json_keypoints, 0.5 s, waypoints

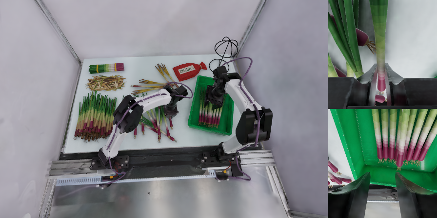R 264 -254 125, 14 11 -98, -27 -95 -14, 42. L 256 -36 27, 15 3 -99, 8 -100 -2, 13. Camera -169 13 963, 45 -1 -89, -5 -100 -1
{"right": {"points": [247.0, -266.8, 243.0, 272.6, -224.2, 129.4, 255.6, -283.6, 120.5]}, "left": {"points": [237.6, -39.3, 145.4, 257.3, -52.1, 26.5, 254.7, -19.3, 27.1]}}

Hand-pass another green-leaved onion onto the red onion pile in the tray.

{"right": {"points": [263.8, -243.9, 234.4, 294.1, -151.1, 158.0, 286.6, -200.4, 120.5]}, "left": {"points": [227.1, 6.6, 190.3, 251.7, -54.4, 88.8, 250.1, -25.7, 76.0]}}
